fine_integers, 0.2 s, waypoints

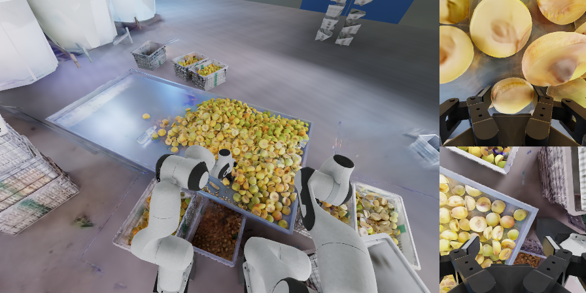R 268 -424 717, 0 0 -100, -100 -2 0, 85. L 517 -28 401, -2 -9 -100, -47 -88 9, 53. Camera -123 6 1545, 64 3 -76, 7 -100 2
26810,-42418,71660,-22414,21986,81,8499,51715,-2774,40067,29620,-7330,14,5334

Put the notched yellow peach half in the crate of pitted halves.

26804,-42411,71648,-22409,21987,65,8500,51289,-2996,39960,29638,-7322,-114,5327
